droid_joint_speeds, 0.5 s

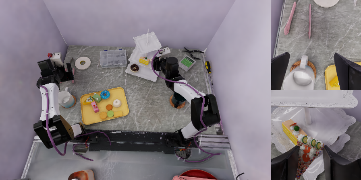R joints 19 92 56 24 -6 -2, 461 -129 199, 89 41 -21, 42 -91 2, 43. L joints 24 71 60 -30 11 9, 326 423 193, 76 13 -64, 17 -99 0, 82. Camera -161 -13 972, 46 1 -89, 4 -100 1

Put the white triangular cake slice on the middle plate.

[0.00, 0.22, 0.08, 0.16, -0.01, 0.00, 0.70, 0.00, 0.00, 0.00, 0.00, 0.00, 0.00, 0.09]
